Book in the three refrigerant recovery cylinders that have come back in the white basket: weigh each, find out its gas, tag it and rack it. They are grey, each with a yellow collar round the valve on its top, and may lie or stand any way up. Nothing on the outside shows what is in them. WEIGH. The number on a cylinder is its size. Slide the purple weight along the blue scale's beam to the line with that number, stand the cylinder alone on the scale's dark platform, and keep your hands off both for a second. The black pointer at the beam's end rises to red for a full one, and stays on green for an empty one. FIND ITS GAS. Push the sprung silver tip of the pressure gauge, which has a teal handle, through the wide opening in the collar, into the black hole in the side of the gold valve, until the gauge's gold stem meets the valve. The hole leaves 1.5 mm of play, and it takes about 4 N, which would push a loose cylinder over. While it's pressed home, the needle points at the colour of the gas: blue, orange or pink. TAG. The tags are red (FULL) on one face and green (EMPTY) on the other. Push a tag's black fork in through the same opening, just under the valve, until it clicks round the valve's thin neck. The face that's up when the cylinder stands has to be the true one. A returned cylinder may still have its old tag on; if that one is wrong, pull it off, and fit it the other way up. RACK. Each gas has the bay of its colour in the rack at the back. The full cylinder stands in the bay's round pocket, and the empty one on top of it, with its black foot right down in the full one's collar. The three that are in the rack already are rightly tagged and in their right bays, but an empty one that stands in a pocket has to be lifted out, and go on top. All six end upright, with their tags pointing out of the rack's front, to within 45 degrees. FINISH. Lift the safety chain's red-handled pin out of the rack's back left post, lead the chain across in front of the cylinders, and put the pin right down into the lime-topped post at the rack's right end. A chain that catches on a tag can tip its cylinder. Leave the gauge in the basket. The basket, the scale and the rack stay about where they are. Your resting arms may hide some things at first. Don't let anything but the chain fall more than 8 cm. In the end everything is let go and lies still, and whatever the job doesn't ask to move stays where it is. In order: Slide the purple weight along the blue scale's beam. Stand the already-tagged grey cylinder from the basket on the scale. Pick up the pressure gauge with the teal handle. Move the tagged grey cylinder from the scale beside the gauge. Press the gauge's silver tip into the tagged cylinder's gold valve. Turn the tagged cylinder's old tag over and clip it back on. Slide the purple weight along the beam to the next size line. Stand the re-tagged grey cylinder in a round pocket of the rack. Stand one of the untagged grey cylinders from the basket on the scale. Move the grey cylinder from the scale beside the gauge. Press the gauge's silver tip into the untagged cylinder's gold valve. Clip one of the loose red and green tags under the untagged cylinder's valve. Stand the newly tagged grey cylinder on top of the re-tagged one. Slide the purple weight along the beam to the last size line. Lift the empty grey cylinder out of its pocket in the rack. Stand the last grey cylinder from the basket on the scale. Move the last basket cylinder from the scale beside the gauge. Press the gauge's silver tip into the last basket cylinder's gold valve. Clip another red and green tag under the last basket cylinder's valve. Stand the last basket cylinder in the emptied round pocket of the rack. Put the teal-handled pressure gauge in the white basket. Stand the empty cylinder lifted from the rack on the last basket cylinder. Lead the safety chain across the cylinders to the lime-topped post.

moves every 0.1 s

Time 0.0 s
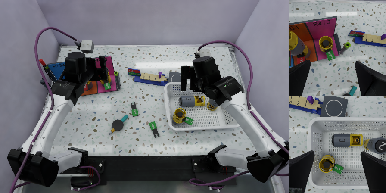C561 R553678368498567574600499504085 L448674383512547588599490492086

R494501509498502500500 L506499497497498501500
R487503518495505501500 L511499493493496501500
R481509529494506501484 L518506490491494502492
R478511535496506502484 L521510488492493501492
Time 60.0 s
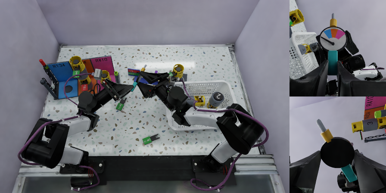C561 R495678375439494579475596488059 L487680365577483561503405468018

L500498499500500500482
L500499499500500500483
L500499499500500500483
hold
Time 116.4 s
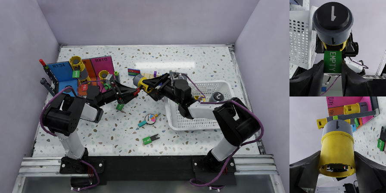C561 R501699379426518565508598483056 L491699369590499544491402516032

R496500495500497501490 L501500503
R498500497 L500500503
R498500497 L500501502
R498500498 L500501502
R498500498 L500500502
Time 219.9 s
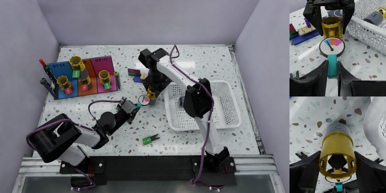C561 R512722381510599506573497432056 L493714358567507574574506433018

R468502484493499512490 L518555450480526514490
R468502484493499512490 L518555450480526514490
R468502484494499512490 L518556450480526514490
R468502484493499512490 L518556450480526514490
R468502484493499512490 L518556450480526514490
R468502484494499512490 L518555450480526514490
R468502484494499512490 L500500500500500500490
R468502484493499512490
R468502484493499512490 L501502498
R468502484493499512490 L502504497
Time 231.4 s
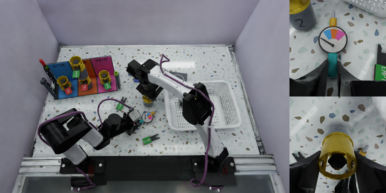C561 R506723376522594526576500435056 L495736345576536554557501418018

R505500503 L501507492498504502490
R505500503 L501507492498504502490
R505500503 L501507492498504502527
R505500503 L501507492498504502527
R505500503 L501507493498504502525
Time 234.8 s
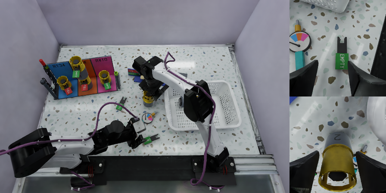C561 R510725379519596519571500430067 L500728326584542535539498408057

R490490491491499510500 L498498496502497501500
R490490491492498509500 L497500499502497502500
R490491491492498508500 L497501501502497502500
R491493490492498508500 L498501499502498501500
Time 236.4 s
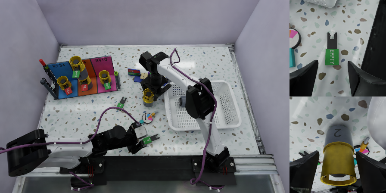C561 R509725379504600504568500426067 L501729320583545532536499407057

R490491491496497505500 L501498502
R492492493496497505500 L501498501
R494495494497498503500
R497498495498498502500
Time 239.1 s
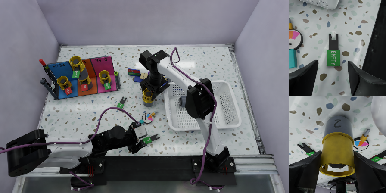C561 R507722376499600500569501428056 L501728321584544533537500407057

R501501501 L503516504
R502501500 L504518504
R502501500 L506509504
R502501500 L508503505502500496500
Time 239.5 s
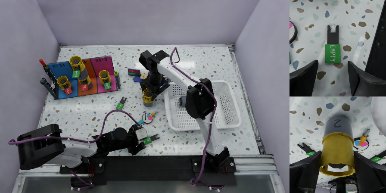C561 R507723376499600500569501428056 L500735320582547532537500407057

R502501501 L509499506502500495500
L508500505502500496500
R501501501 L505504504
L506503504501500497500
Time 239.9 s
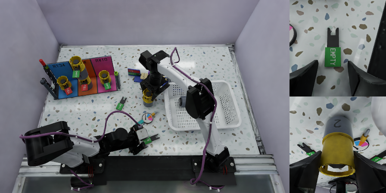C561 R507723376499600500569501428056 L502737321583545533537501407057

L506503505
L505504505
L505502504
L505501504
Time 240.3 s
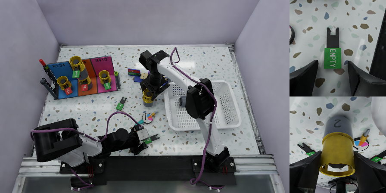C561 R507723376499600500569501428056 L502739321583545533537501407057

L504500503500500498490
L503499503500500498490
L502499502500500499492
R501501501 L502500502
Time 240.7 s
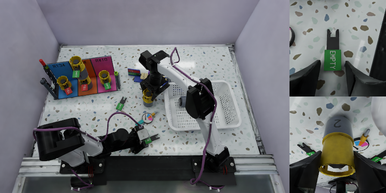C561 R507723376499600500569501428056 L503739322584544533537501407048

L501500502
L501500502
L502499501500501499493
L502499501500501499493
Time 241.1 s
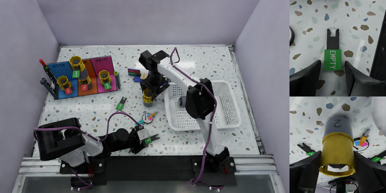C561 R507722376499600500569501428056 L503739322584544533536501407044

L502499501500501499494
hold
hold
hold
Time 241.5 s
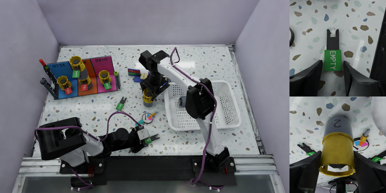C561 R507722376499600500569501428056 L503739322584544532536500407041

L501499500500500500474
L501499500500499500474
L501499500500499500481
L501499501500499500485
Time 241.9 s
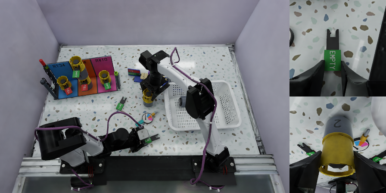C561 R507722376499600500569501428056 L503739322584544532536500407031

L500499502500499500485
L500499502500499500485
hold
hold
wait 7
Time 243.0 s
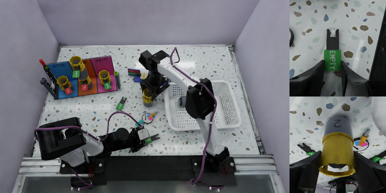C561 R507722376499600500569501428056 L503739322584544532536500407031

hold
hold
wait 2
L500492500500498499490
L499484500500497499490
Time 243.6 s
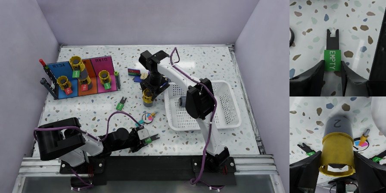C561 R507722376499600500569501428056 L503738322584544533536501407031

L492475508500493499490
L486472515499490500490
L475481521498488503490
L467492527496487506490
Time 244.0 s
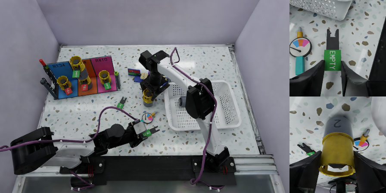C561 R507722376499600500569501428056 L501724327584535541544501410031

L464502527495488509490
L465505527494490509490
L469503526495492507490
L471501527496494505490
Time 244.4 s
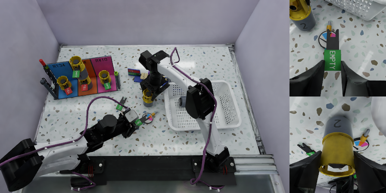C561 R507722376499600500569501428056 L490722339574540554559501419031

L480502517497498504490
L490500520497498503490
L498499522498499503490
L500497527498498502490
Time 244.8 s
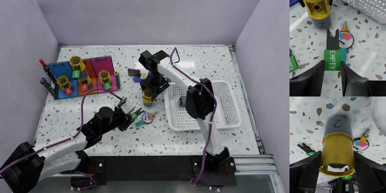C561 R507722376499600500569501428056 L485721346570542558564500423031

L499499527499497502490
L504500520499498501490
L510500515
L512499513501500500490
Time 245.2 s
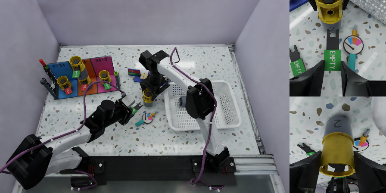C561 R507722376499600500569501428056 L485721353565545561568500427031

L512498513
L510497512
L509496513502498498490
L509496513502498498490
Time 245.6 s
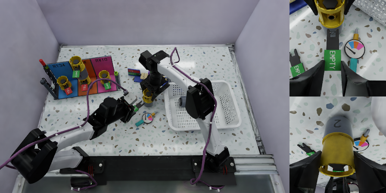C561 R507722376499600500569501428056 L487721356565545561569500427031

L510497513502498498490
L509497510
L507498507
L506498504
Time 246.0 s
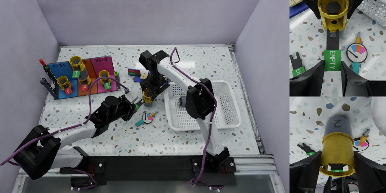C561 R507722376499600500569501428056 L488720358564545563570501428031

L506498503
L506498503
L505499503
L505499502
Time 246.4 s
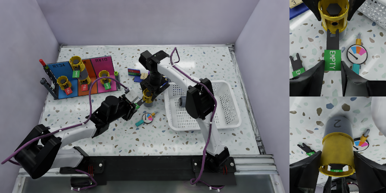C561 R507722376499600500569501428056 L488720359564544563570501429031

L504499501
L503498500
L501498500
hold
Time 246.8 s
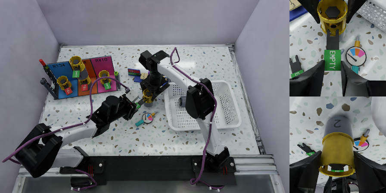C561 R507722376499600500569501428056 L489720359564543563570500428031

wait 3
L501501498
L502501496500501501490
L505501498
L506501502
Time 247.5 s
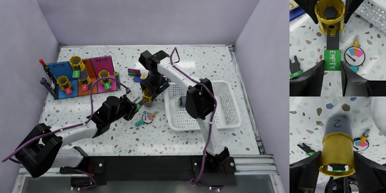C561 R507722376499600500569501428056 L490720359565543563569501428031

L506501505499501501490
L507501507
L506501506
L505500506
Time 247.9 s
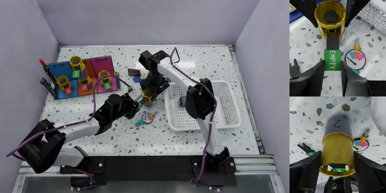C561 R507722376499600500569501428056 L492720360564544563570501428031

L504502504499500501490
L503503502
L502505501498500502490
L501507500
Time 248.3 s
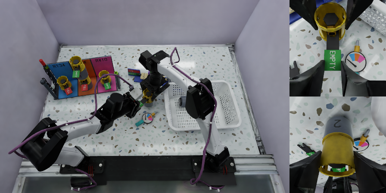C561 R507722376499600500569501428056 L493720362564545562570501428031

L502506501
L503506501
L504504503
L505503504
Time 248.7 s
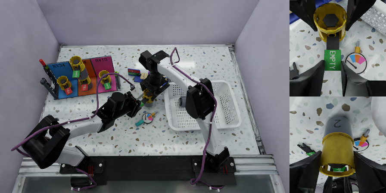C561 R507722376499600500569501428056 L494721363564545562569501428031

L505502504
L505502504
L506499505
L508496506
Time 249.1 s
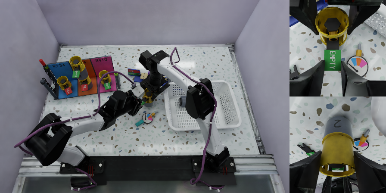C561 R507722377499600501569501428056 L495721365563546563570501429031

L509496506
L510496506
L508497505
L506498503
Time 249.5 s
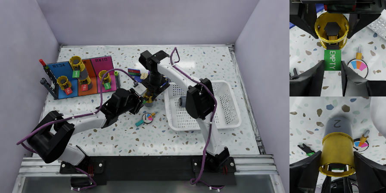C561 R507722377500600501569501428056 L496720366563547562570501429031

L505497502
L504497502
L504497502
L504497501
L504497501
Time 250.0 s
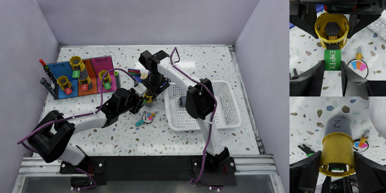C561 R507722377500600502569501428056 L497720366563547562570501429031

R499501499 L504497501
R498501499 L503497501
R498501498 L503498500
R497501498 L502498500
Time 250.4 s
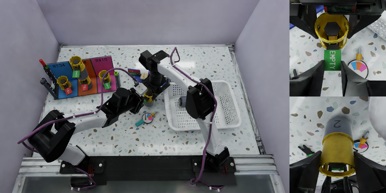C561 R507722377501600502569501428056 L497720367563548562570501429031

R497501498498500502490 L502498500
R497501498498500502490 L502498500
R497501498 L502498500
R497501498 L502498500
R497501498 L502498500
R497501498498499502490 L502498500
R497501498498499502490 L502498500
R497501498498499502490 L502498500
R497501498498500502520 L502498500500501499517
R497501498498500502520 L502498500500501499517
R496501498498499502518 L501498500500501499515
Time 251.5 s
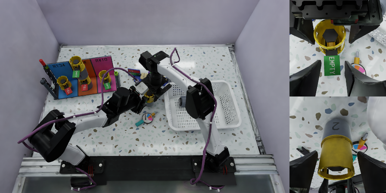C561 R508724377503600502569499428074 L499717368565543562569500427046

R494497498498499504500 L495506498498500502500
R494494499499499504500 L490514495496499505500
R494492499499500504500 L490515495495498505500
R494492499500500504500 L490515495495498505500
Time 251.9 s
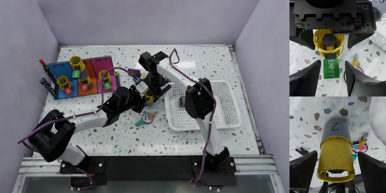C561 R508725377502600500569499428074 L500717368566543562568500427047

R495480500500500503500 L490513496496498505500
R497468500 L491511497497498504500
R499458500501500501505 L493507498498499502500
R503458495499500499505 L495504499
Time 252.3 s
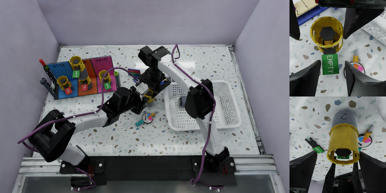C561 R505715379496600505569506428077 L499719366565546560568500427047

R509465495502496494500 L497503499
R513469497507493491500 L498501500
R523476507511490486495
R531481517514488484495 L499498502
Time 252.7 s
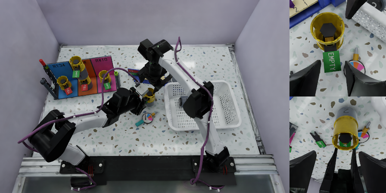C561 R506705381499599512573509432077 L498720366565547560568500427047

R529485519513490486500 L499498502
R533493526512491485492 L500496502499499502508
R536497532512491485492 L501495502498498503508
R539497539513491485494 L502493502496498504507
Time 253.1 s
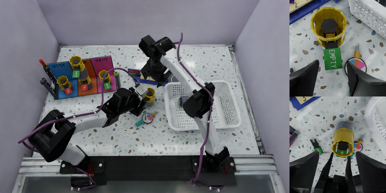C561 R512702386506597522580509440068 L497722365563551559569500428054

R542501543514491485492 L505485504496498505515
R540503547516491486492 L508478506495498505514
R535505545516491487494 L508478505495498505510
R534501545518491489491 L507482502493498506512
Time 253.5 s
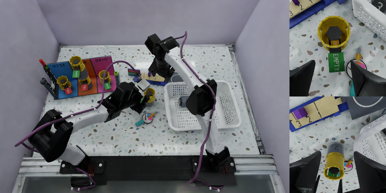C561 R522709396516594529585502447059 L498717368558555559571500430070

R533491548521490491492 L507486499492498507511
R528482542521492493494 L506491498492499507508
R527481544522492493492 L506494498492499507500
R525484541522492493492 L504500497492499507500
